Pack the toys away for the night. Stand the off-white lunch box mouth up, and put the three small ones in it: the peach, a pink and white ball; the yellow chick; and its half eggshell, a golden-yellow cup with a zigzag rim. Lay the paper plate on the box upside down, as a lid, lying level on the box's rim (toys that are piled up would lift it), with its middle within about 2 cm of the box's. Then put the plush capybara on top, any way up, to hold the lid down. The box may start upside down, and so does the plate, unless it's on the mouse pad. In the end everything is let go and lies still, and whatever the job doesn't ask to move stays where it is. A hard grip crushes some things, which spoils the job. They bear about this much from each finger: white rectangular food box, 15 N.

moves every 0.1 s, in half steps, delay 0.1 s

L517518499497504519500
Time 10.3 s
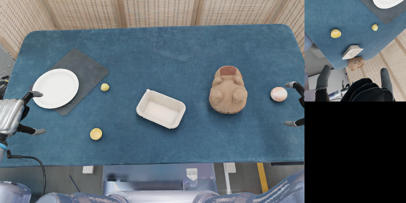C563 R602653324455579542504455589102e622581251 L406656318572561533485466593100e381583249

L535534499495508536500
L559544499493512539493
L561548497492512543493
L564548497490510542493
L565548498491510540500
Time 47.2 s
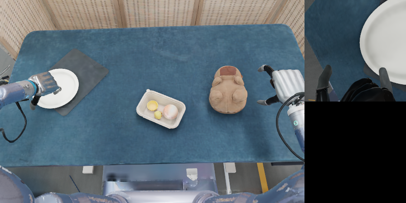C563 R587656343454579542504455589093e616586274 L387687348482591463539541582095e397573289

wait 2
L500522500
L500546500
L504554495
L504548495
L503526500
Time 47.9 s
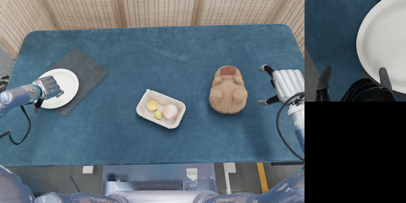C563 R587656343455579542504455589093e616586274 L387695348482591463539541582095e397579290

L501510498
hold
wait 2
L500504500
L500508500
L500510500
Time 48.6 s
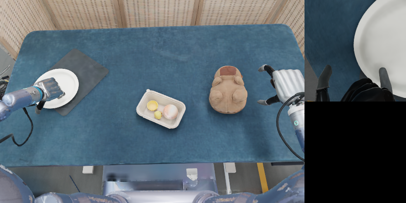C563 R587656343455579542504455589093e616586274 L387697348482591463539541582095e398582290

L500510500
L500512500
L501512498
L500512497
L500510497
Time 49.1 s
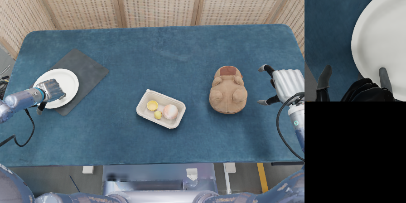C563 R587656343455579542504455589093e616586274 L387700348482591463539541583095e398584290

L500500500
L500500500
L500498500
hold
hold
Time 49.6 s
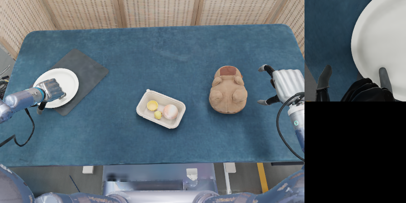C563 R587656343455579542504455589093e616586274 L387700348482591463539541582095e398584290

hold
L506498481
L513496464502502501500
L527502441
L534504437497496495500
L537504437498494493500
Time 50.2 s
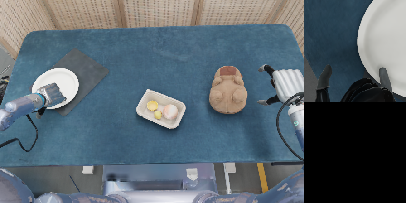C563 R587656343455579542504455589093e616586274 L390699341479591465540541582095e395582287

L537506434498496496500
L535506430
L535504432
L534504431
L533506428497498495500
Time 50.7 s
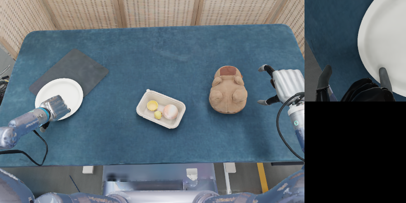C563 R587656343455579542504455589094e616586274 L397699327479591465540540583095e393580284

L535506430
L534502434
L530504444
L525506453
L518504470
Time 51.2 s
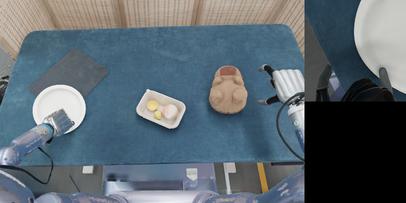C563 R587656343455579542504455589094e616586274 L402699314480592465540540582095e391582282

L512504484
L508502491
L507502492
L507502492
L507502492
L508502494
L507502495
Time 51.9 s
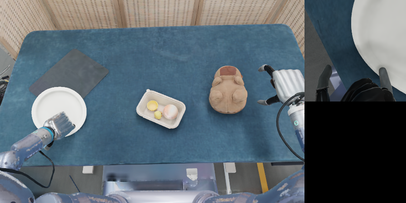C563 R587656343455579542504455589094e616586274 L403699312481592464540540583095e391582281

L504502495
L503502497
L503502497
L503502497
L501500498
L502498501
L500496503
L498496506
L495494509
L494494510
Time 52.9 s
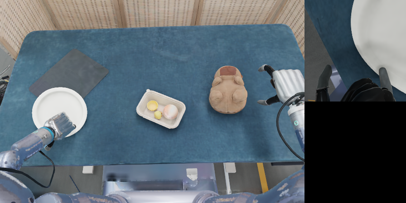C563 R587656343455579542504455589094e616586274 L404699312482591463540541582094e391581281

L492490515
L490488518
L490464518
L492442515
L495448549510494501490
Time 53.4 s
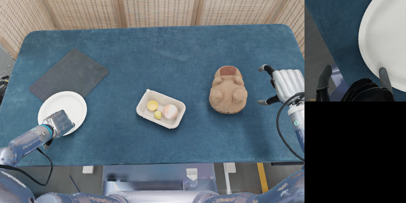C563 R587656343455579542504455589094e616586274 L404694313482591463540541582094e392578282

L494466583517488499490
L496484616522484496485
L492494634525482495491
L494500638527482497486
L496502638527482497491
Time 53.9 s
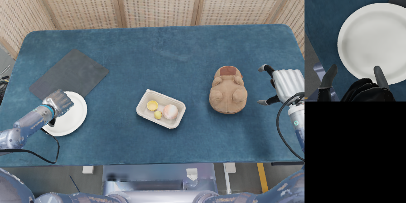C563 R587656343455579542504455589094e616586274 L404691337491596475530526592069e395579287

L497500628524482497488
L495498618522484496493
L495498588517490496494
L493496566513492501500
L493494539509496502500
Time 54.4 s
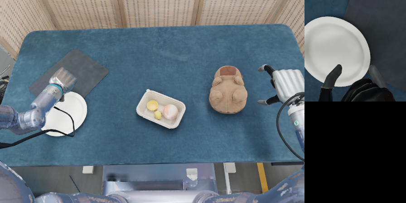C563 R587656343455579542504455589094e616586274 L405693360498599488520512597054e400588292

L493490523506498502500
L488490514
L488490514
L488488514
L488488514
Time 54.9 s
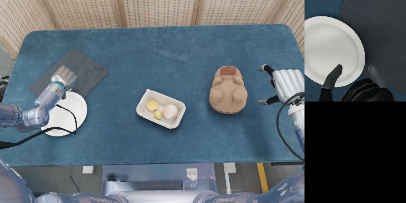C563 R587656343455579542504455589094e616586274 L405693361498599489519511598054e401589293

L491490511
L493494508
L496496505
hold
hold
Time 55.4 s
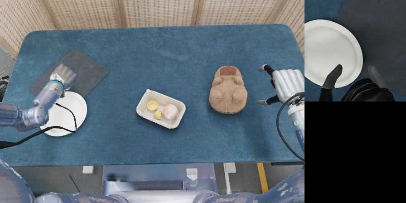C563 R587656343455579542504455589094e616586274 L404692362497600491519510598053e402591293

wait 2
L502520494
L504540490
L506556487
L505556491
L502546494
L504538493
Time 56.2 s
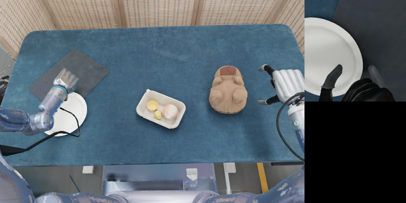C563 R587656343455579542504455589094e616586274 L405702362497600491518509598053e404598292

L502524494498500499478
L502514494498500499478
L501510493498500499475
L502508494498500499485
L502508494497502500484
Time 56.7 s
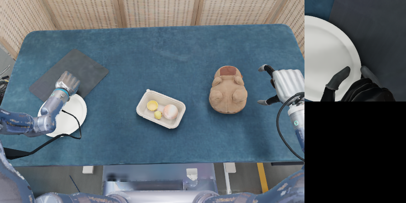C563 R587656343455579542504455589094e616586274 L405704362497600491518509598012e405601291

L501506496497502500491
L501506496500500500494
L502504494500500500495
L502506494498500499495
L502506494
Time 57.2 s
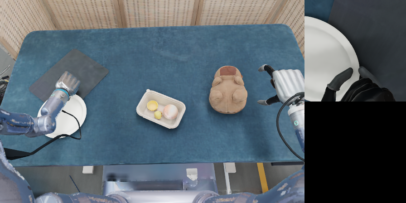C563 R587656343455579542504455589094e616586274 L405704362497600491518509598010e404601291

L501504496
L500476497
L500450497
L504424501
L504418501
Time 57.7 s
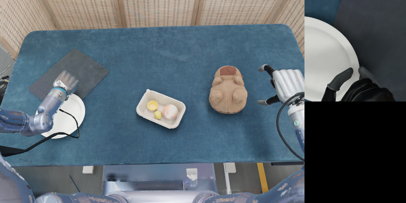C563 R587656343455579542504455589094e616586274 L404697360497599490519511598010e402593292

L502410494
L502404486
L500398479
L497398473
L496418478
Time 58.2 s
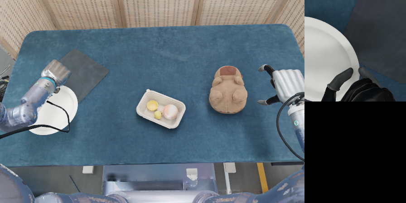C563 R587656343455579542504455589094e616586274 L404675356498599490519510598010e398574290

L499436483
L504468490
L504486498
L506498500
L507498501
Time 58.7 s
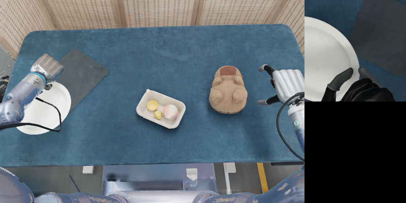C563 R587656343455579542504455589094e616586274 L402667354497600491518510598010e397564287

L508498499
L508498499
L506498500
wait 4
R471496491505492497500 L510502495501500487495
R445494481509486492500 L522504490503498476495
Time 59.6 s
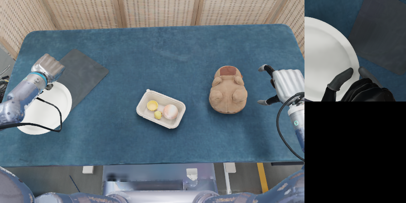C563 R586655343455579542502454589094e615588274 L405667353502600491519508598010e396564286

R406492468512476492494 L520504486501498474495
R388488461516468490494 L520504486501498472495
R372484458519464490492 L519504487501498472495
R371484456521464489494 L513504488502496473495
R368484456521462489492 L514504491504496471495
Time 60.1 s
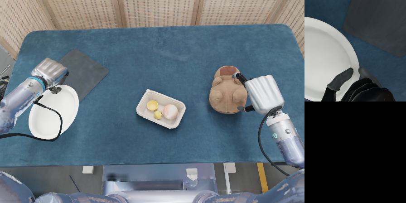C563 R559653333454578542474442577088e612596276 L413668350530595492518502598010e391567279

R368484456519462487495 L516506490502498470495
R368482456519464487492 L516508488501498472495
R368484454518464489494 L516508488502498473495
R368484454518462489492 L516508488502498473495
R368484454519462487495 L516508490502496473495
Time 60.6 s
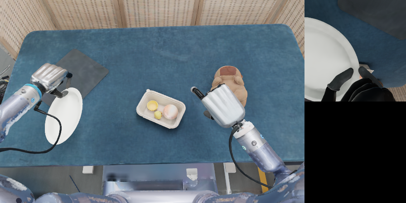C563 R527649323451577541444436553074e605603284 L420669346556583494515496599009e387572273

R369484455519462487492 L516508490502496473496
R369482455519462487494 L518508489502498470496
R369482455519462487492 L516508488504498471496
R371482453517462486495 L516510488502496473496
R371484453519464485492 L520512486502496470496
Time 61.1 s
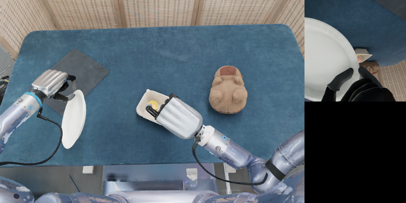C563 R495645312449577539424439520059e591605295 L427669343577563497511491599009e385581269

R371484453519464485495 L519510487502498470496
R371484453517462486492 L517512486502498473496
R371482453517462486494 L519512487502496473496
R380484458519466487493 L520512486502496473496
R387486459519468487500 L517510486501498474496
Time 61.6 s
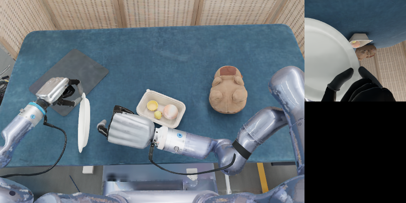C563 R464641302447577536415449485045e573600306 L434670340592539500505487599009e386591267

R416490469514476491500 L516510488501498477496
R440490477509482492500 L515510489503498479496
R471496488504492495500 L507510492501498487496
R490498496 L497510497
L494506500
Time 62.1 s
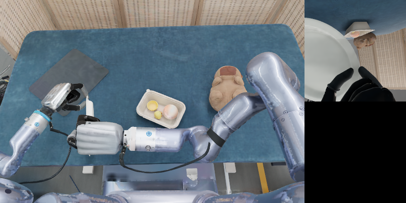C563 R451639298447577535415455471043e561595310 L438671338597525502502486599009e387599266

L494504500
L494504500
L494504500
L494504500
L496504499
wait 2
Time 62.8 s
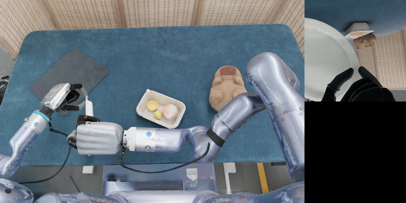C563 R451639297447577534416455471043e560596309 L437672338597525502502486599009e387599266

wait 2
R485508511496502502500
R472518520490504505500
R474528520495502503500
R483534517
R488536514
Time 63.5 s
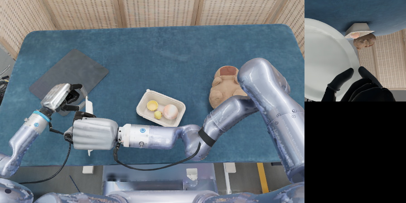C563 R447645302446578532416452475043e557599308 L437672338597525502502486599009e387599266

R489536512
R495526509500500500480
R502520507500500500480
R503516505502500501481
R502518507502500501490
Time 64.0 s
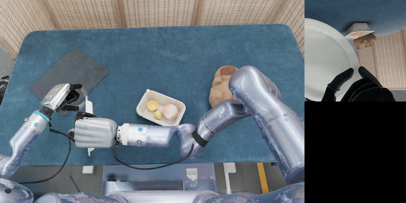C563 R445651304446578532416452474014e554603307 L437672338597525502502486599009e387599266

R500510503500500500489
R500506503500500500495
hold
hold
hold
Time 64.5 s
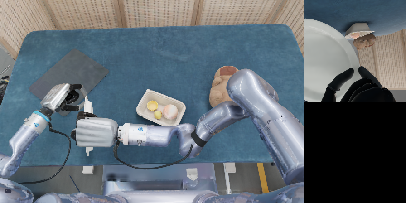C563 R445652305446578532416452475000e554604306 L437672338597525502502486599009e387599266

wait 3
L502500501500500500540
L502500501500500500540
L502498501500500500527
L500498500500500500507
hold
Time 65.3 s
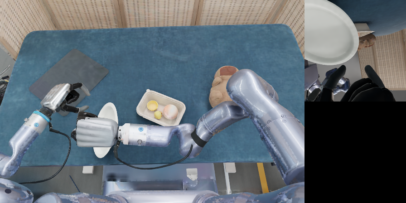C563 R445653305446578532416452474000e554604306 L437672338597526502502486599038e387599266

hold
hold
L476492500
L450486499
L436490500
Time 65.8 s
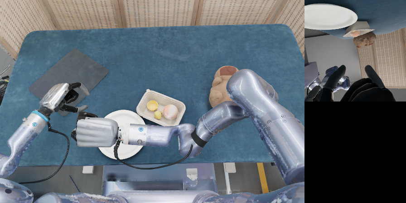C563 R445653305446578532416452475000e554604306 L433670338597523502501487599038e387598266

L439492500
L464498498
L482502500
L494502498
L493502499
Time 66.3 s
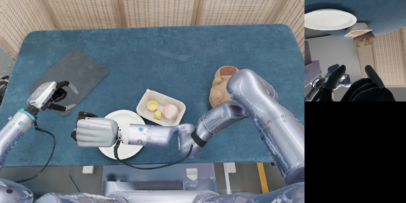C563 R445653305446578532416452474000e554604306 L426669338597525502502486599038e386596265

L493502499
L496502499
L496502499
L496502499
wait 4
R525500498508500499514 L479494500502502501500
R552500498517502499506 L459490499
R586502498525502498500 L484500494514512517500
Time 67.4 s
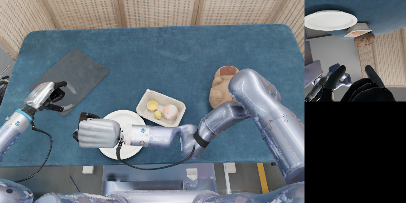C563 R450653305446576537416454472004e558604306 L422668337597525501502486599038e386597265

R606502497530502499500 L523514486523524531500
R619504498534504498510 L557520481523530531505
R625504497535504499510 L564522484525530532505
R627504497535504499510 L570520484526530531500
R626502496535504499508 L578518481526530528500
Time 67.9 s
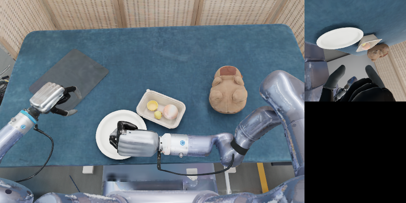C563 R479653304448560561414465462009e576603303 L431673334582556489532470590040e388599267

R624502495534504498511 L578518478525530530500
R626502496535504499508 L578520478525532530500
R626504496535502499511 L577520479522532530500
R626504496537502498509 L577520479522530530500
R626502496537504498511 L575520478523530531505
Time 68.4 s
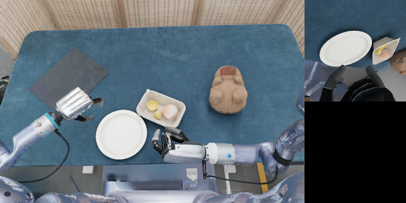C563 R510653304451538579413480455020e594603294 L447679330557581487564466568040e390600272

R626502493535504499508 L574520477523530531505
R616500492533502499510 L578520475522532530500
R604500493530502499508 L578520475522532530500
R576500495521502500507 L578520478523530531500
R552500495514500499505 L576520476523530531500
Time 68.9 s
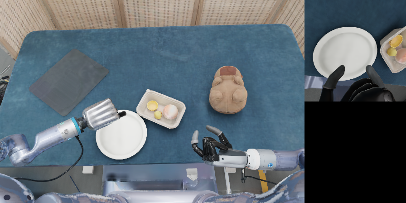C563 R537654303454515587411494454030e603606284 L463685325526597498588478541042e392600277

R524498497507500501505 L578518475523532531505
R507500498 L578518475523532531505
L578518475522530530500
L576520474521528531500
L566516476517524526500
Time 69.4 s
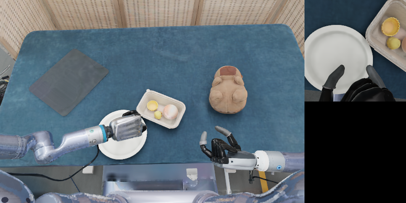C563 R540654303454512588411495454031e604607281 L479691322496598519599502512043e396604280

L559514475511520521500
L534506485506512511500
L519498487
L510494495
L510494495
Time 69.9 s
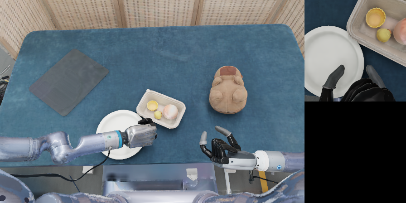C563 R540654303454512588411495454031e604608281 L485694319488596526599511504043e398609278

L508494494
L508494494
L505496497
L504498498
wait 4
L500522500
L500542500
